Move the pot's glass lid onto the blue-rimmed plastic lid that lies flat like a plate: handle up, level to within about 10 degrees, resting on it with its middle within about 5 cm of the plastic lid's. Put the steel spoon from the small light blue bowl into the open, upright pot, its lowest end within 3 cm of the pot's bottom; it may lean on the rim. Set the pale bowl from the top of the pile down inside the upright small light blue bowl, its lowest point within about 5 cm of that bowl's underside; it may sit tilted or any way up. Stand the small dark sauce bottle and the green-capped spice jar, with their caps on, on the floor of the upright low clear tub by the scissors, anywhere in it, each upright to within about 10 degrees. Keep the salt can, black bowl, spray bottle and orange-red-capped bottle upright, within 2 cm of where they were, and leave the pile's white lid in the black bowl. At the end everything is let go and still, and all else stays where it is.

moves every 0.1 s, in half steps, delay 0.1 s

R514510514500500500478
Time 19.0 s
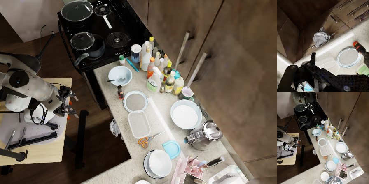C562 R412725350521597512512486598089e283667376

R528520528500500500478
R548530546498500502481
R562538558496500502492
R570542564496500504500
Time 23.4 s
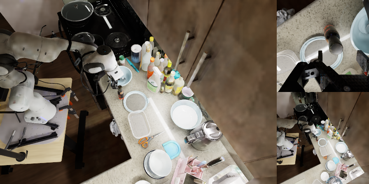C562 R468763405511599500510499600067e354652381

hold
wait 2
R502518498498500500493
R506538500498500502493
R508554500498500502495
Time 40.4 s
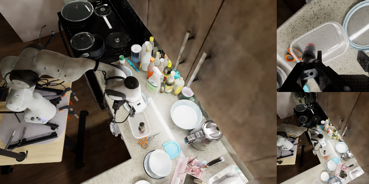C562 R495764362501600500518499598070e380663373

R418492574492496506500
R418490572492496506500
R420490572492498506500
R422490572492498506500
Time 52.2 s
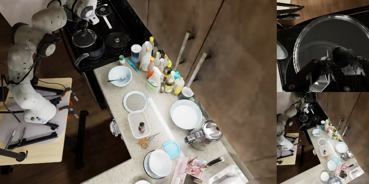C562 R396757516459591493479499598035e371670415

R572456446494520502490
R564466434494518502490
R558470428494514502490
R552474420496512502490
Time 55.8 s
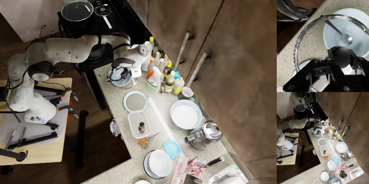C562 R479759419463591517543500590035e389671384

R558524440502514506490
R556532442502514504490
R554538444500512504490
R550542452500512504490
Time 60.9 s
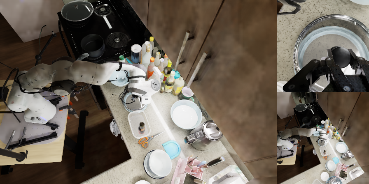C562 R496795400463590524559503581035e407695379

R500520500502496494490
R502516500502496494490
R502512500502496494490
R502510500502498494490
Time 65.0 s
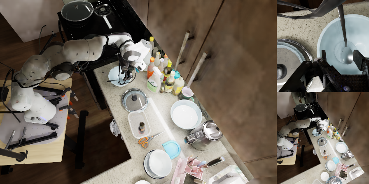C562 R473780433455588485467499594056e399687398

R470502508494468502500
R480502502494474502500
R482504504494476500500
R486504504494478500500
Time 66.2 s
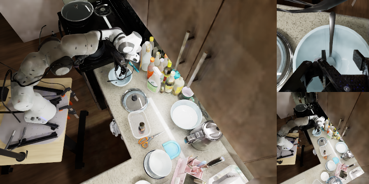C562 R464782440457586473442497582056e396685403

R508502490494494496500
R510500488496496496500
R510500488496496496500
R510500488496498496500
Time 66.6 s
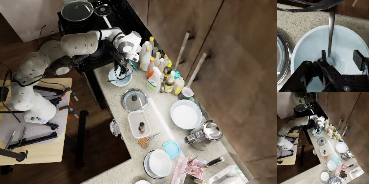C562 R464782440458586471441498581056e395685403

R508500490496498496500
R506502494
hold
hold
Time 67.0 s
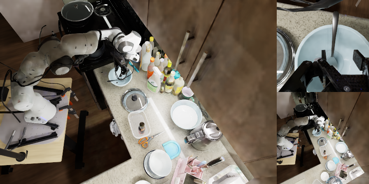C562 R465782439459586470440500580056e395685403

hold
hold
hold
R490516494500504500473
R482532488500506498473
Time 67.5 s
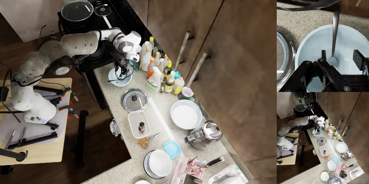C562 R465782439460586470440500580054e395685403

R474546482500508498477
R470552476500510500487
R476536480500510500500
R480530482500508500500
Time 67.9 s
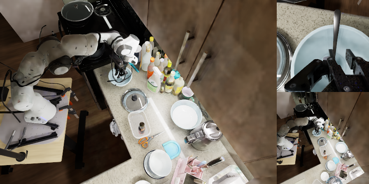C562 R462790437460586470441501581029e395683402

R482526486500506500500
R484518490
R486518492
R488518492
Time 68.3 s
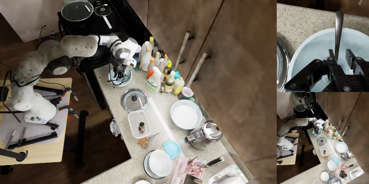C562 R459794435460586470442501581029e394682402

R490516492
R492514492
R492514492
R494512494
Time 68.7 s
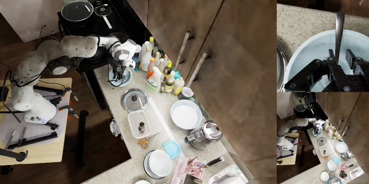C562 R458796434460586470442501581029e394682401

R494512494
R494512494
R496508494
R498504496
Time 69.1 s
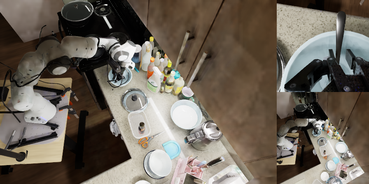C562 R457798434460586470442501581029e394682401

hold
hold
hold
hold
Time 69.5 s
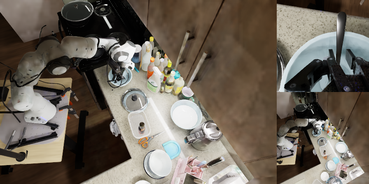C562 R457798433460586470442502582029e394682401

hold
hold
hold
R498500504
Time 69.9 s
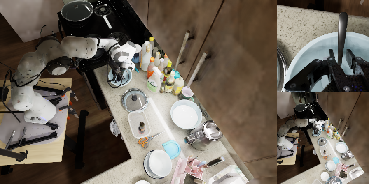C562 R457798433459586470443502582029e394682401

R498500504
hold
hold
hold
hold
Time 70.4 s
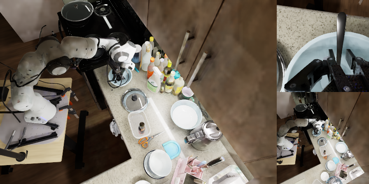C562 R457798433459586471444501583029e394682401

R500500500502500500471
R500500500500500500471
R500498500500500500475
R500498498500500500484
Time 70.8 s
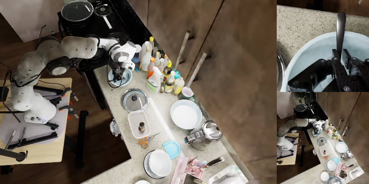C562 R457798433459587471444501583013e394682401

R500498500500500500491
R500498500500500500491
R500476500500500500491
R500454500
R500422498
R496398496
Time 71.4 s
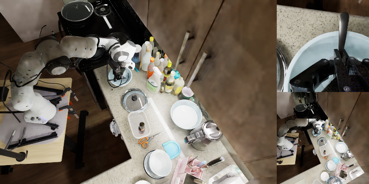C562 R458796434460587472444501583009e393680400

R480396510
R468404526
R454422546
R444438558498496506491
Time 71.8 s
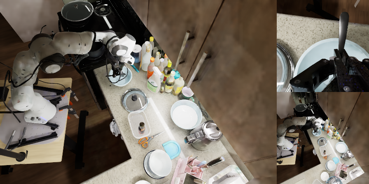C562 R456780436461588473444501583009e388674400

R436448564496498504491
R434454564
R434454562
R436452560
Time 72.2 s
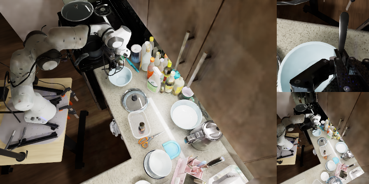C562 R448774447461588473443500582009e383671401

R436452558
R436452558
R436452560
R436452560
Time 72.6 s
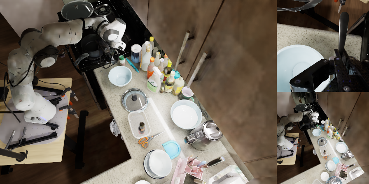C562 R440768455461588473443500582009e380669403

R438452560
R440452560
R442450562
R444448564
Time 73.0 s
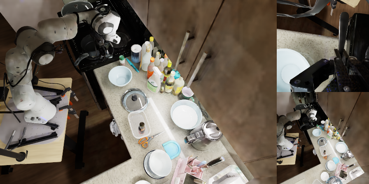C562 R431763465461588472443500582009e376667405

R446448566
R446448566
R446452568
R446456570
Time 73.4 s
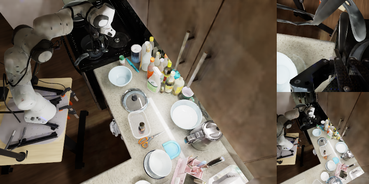C562 R422756475461588472443500582009e373667407

R446464572
R444470574
R444484576496500504491
R446496578496502506491
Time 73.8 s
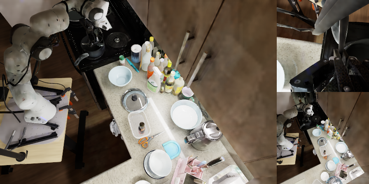C562 R414752484461588473443501582009e371667410

R450508574496502506491
R456518570496502506491
R474516552496502506491
R480518548496502504491
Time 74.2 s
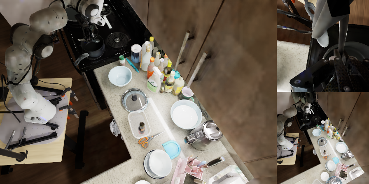C562 R405753494461588472443501582009e370668413

R484518544
R488516540
R488516540
R490516538
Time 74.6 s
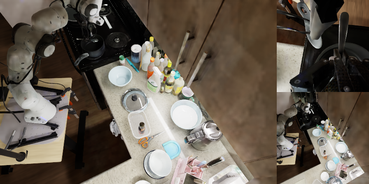C562 R402755497460587471443501582009e371670416

R494516536
R496516536
R496516534
R496516534
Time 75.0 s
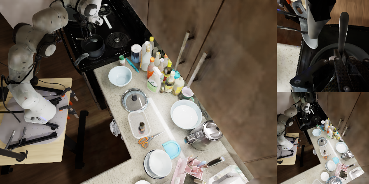C562 R400756499460587471443501582009e371671417

R496516534
R494516534
R496512530
R500508528
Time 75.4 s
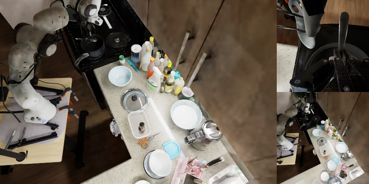C562 R399758501460587471443501582009e371672418

R502506524
R504504522
R504504522
R504504522
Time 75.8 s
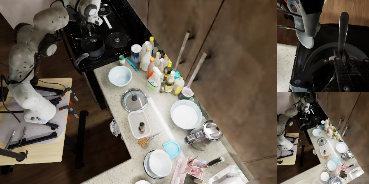C562 R399758501460587471443501582009e371673419

R504504518
R504502512
R502498506
R502496498
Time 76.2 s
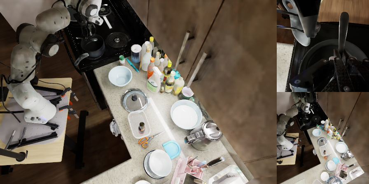C562 R399760504459587472444500583009e373675420

R500494494
R500494492
R498496494
R500498494
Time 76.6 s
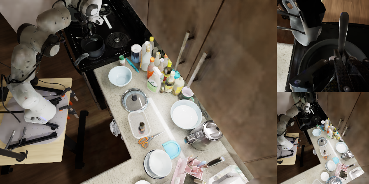C562 R399759504459587472444500583009e373675421

R500500494
R500500496
R502500496
R502500496
R502500496
R502500496
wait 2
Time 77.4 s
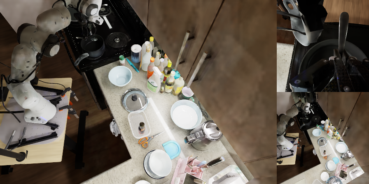C562 R399759504459587471444501583009e373675421

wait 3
R494518496
R492536494
R488560494
R488576496
R490582500
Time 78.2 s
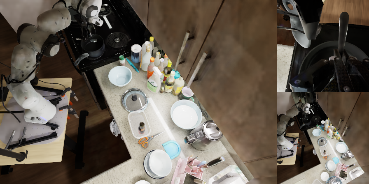C562 R398764503458586470444502583009e373675421

R494580500
R500558504
R504552506
R506546508
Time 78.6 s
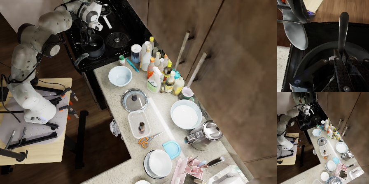C562 R396772502458586469444502583009e373676421

R508538508
R508540508
R508540508
R508536508
